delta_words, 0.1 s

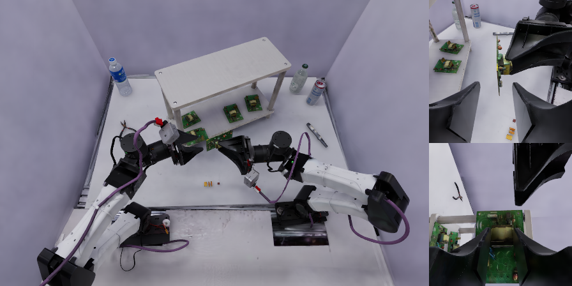R 34 675 379, -100 2 -8, -3 -100 7, 28. L -47 642 375, 91 0 42, 42 0 -91, 40. Camera 941, 1 86 51, 100 -1 0

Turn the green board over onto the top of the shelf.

R left 3 up 13 away 3 tipaway 3 cw 1 tipleft 2 close 16 L right 2 down 1 near 2 tipaway 0 open 1
